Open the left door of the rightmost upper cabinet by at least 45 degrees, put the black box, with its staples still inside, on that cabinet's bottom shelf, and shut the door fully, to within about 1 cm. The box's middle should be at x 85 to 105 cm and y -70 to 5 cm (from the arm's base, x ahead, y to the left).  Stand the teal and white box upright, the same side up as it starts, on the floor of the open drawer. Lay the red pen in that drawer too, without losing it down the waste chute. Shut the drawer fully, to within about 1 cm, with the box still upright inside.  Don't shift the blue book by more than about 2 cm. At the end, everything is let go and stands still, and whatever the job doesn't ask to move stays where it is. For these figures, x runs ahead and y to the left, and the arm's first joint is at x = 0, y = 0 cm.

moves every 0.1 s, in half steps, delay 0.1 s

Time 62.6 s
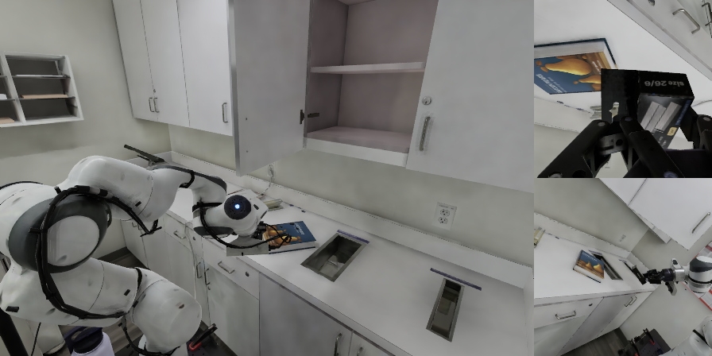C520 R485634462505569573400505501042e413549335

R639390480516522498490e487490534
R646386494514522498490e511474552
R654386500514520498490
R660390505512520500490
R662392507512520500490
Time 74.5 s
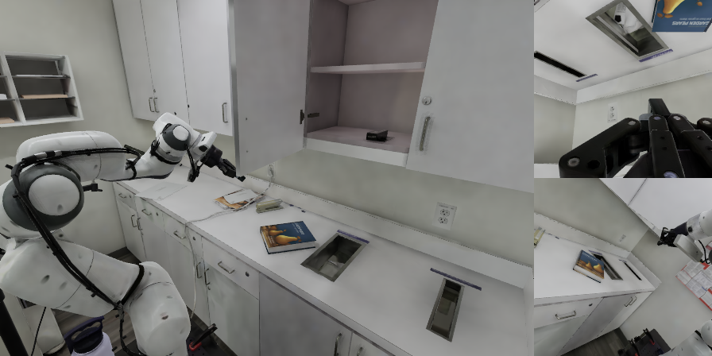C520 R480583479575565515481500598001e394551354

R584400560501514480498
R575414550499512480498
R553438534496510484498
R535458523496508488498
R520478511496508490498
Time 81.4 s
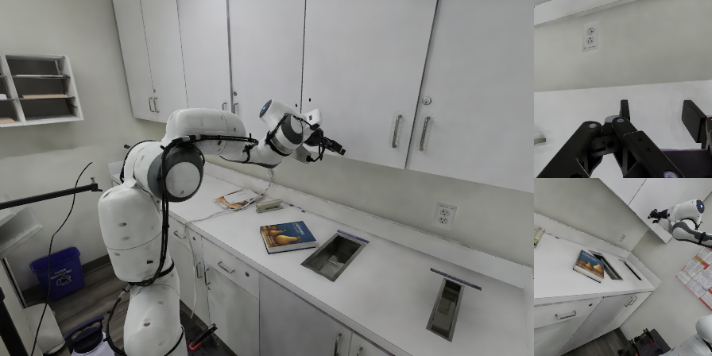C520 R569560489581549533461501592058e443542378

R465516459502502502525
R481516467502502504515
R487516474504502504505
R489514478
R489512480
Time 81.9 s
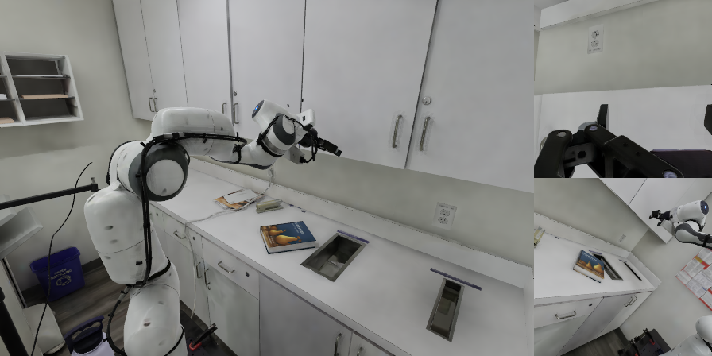C520 R565560485581549532462501593088e437541376

R489510482
R488506486
R492504492
R496502498
hold
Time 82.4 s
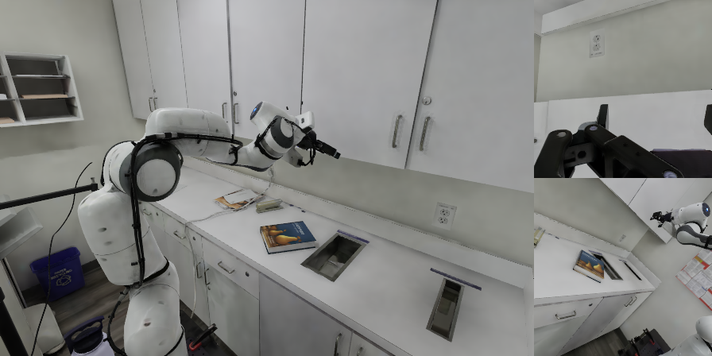C520 R563562482581549532463500593088e434540375

R504500504
R504500504
R504500504
R504500504
R504500504
R504500504
R504500504
R504500504
R504498504
R504498504
R504496504
R502496502
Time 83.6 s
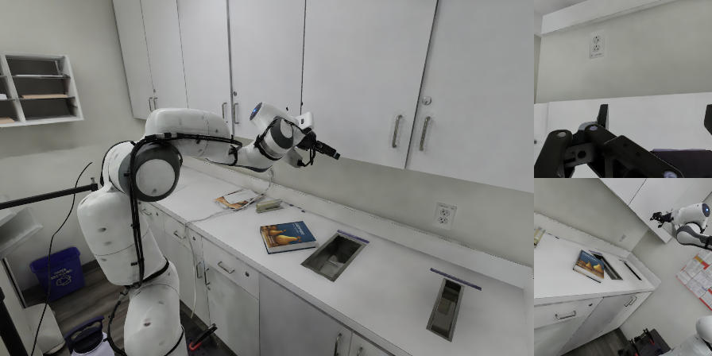C520 R563562482581549532463500593088e434540375

R502496502
hold
hold
hold
hold
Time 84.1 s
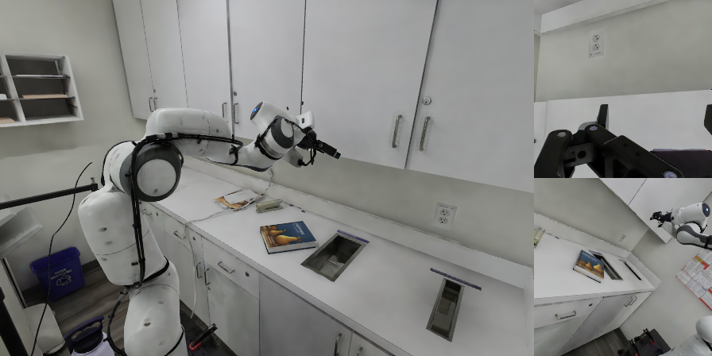C520 R563562483581549533463500593088e434540375

hold
hold
hold
hold
hold
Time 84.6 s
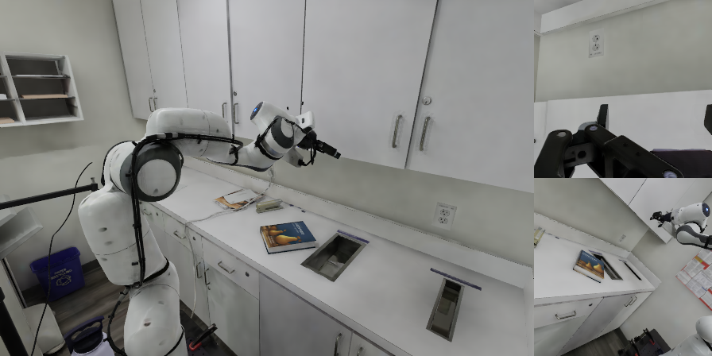C520 R563562483581549533463499593088e434540375

hold
hold
hold
hold
hold
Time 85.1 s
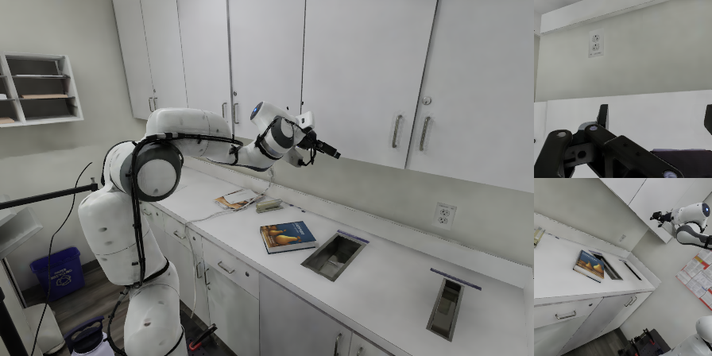C520 R563562483581549533463499593088e434540375

done
